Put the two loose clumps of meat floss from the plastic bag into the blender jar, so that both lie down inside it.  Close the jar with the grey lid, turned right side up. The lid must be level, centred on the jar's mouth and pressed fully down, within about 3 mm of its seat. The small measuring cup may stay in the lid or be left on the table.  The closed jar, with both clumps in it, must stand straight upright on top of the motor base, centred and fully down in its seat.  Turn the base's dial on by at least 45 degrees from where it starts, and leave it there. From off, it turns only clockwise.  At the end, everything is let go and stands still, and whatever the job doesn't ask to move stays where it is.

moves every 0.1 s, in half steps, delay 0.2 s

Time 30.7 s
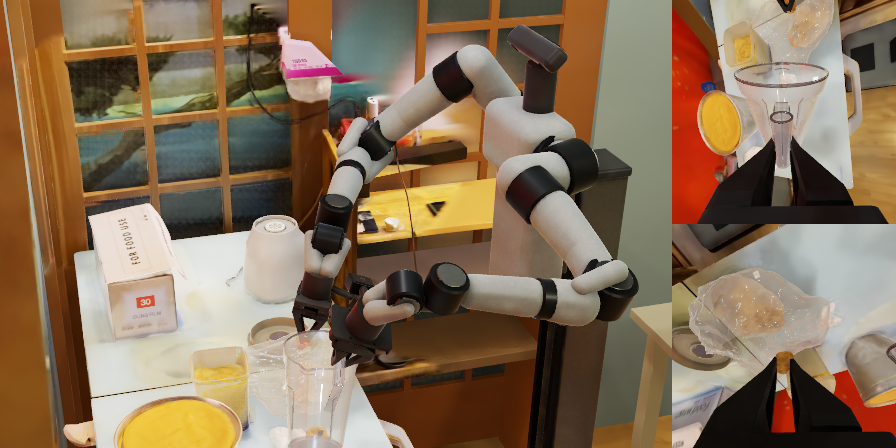C525 R485758671477597487497486401014e519693765 L500731613461587530592536514016e607700619

R510464463484436527500
R511464461486436527500e497492503
R513466462486436527500e498496499
R516466459484436527500
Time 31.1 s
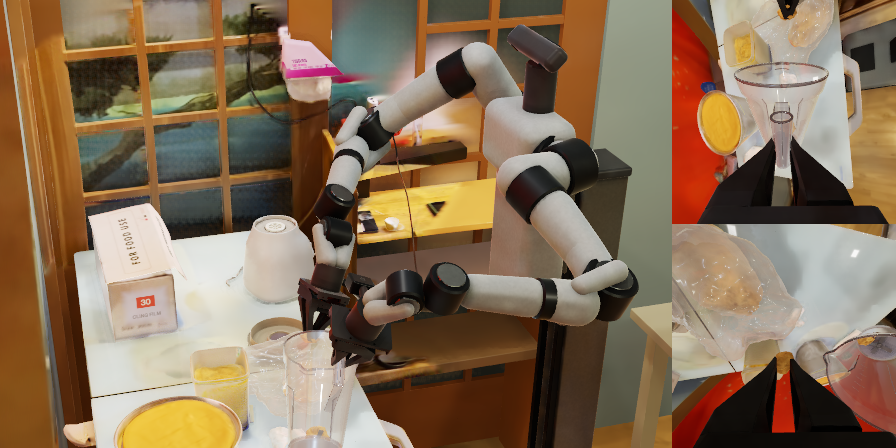C525 R488751663471589464545480413014e518688767 L500731613461587530592536514016e607700619

R518466459484434527500
R517462455484436527500
R516468459487438525500
R512482456488448520500e498498468
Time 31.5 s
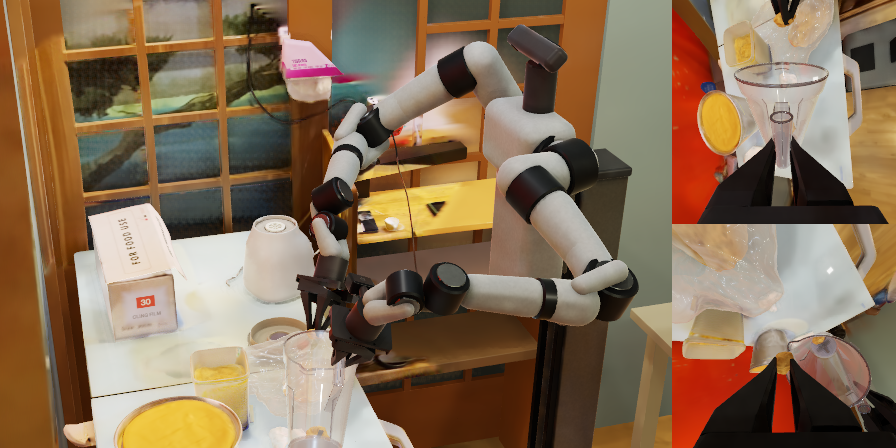C525 R490744655476577441582483445014e518686765 L500731613461587530592536514016e607700619

R507490452491458518500e501498459
R509510444493474510500
R504520439496486505500
R506526433498494501500
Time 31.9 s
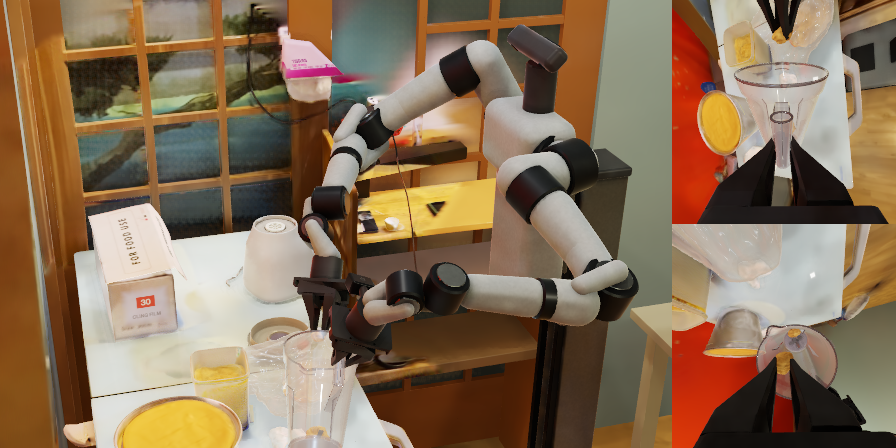C525 R492742645489570429598494479014e518685757 L500731613461587530592536514016e607700619

R507530431e516494419
R509524446e514482433
R504512462
R503494476
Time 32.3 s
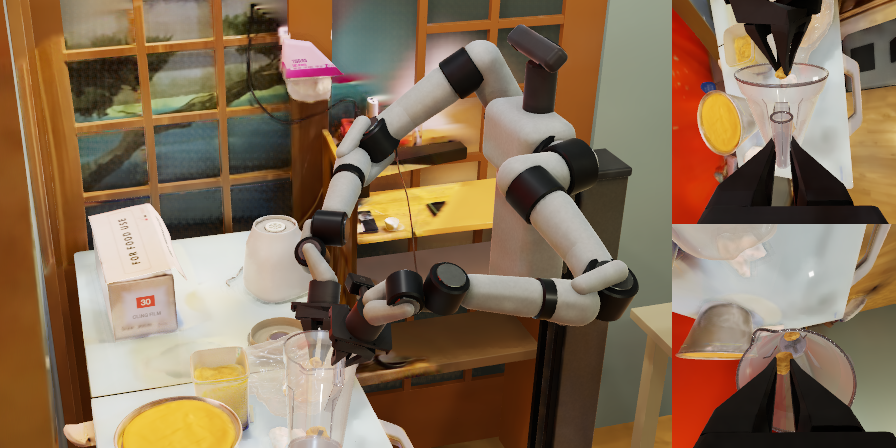C525 R492748635490570429598495481014e520686746 L500731613461587530592536514016e607700619

R501496490
hold
hold
hold
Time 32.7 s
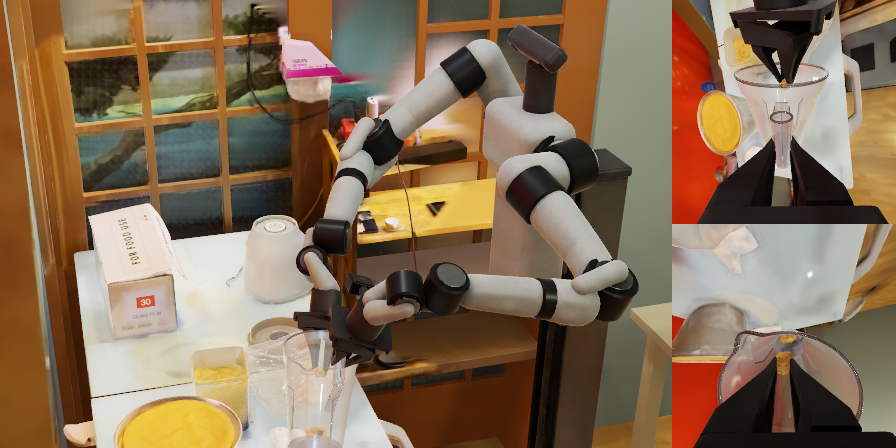C525 R493749632491570429598494482014e521685741 L500731613461587530592536514016e607700619

R498500499500500500522
R498500499500500500522
R501500498500500500514
R501498498
hold
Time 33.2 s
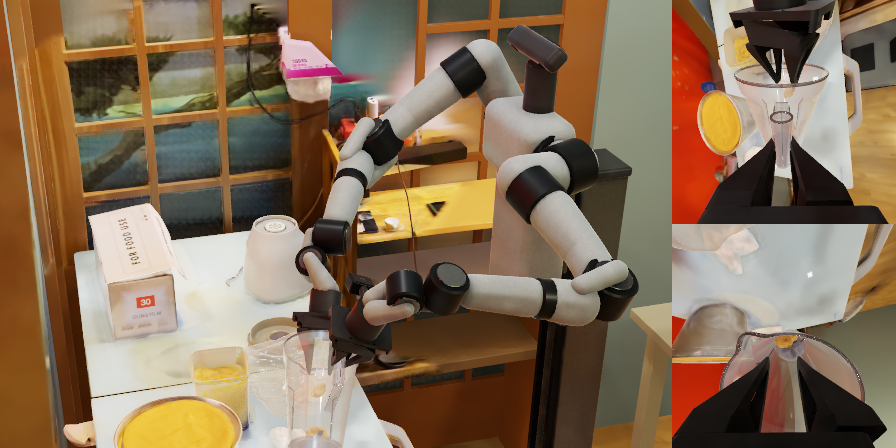C525 R492749632491570429598494482034e521685741 L500731613461587530592536514016e607700619

hold
hold
R500488521
R503476542
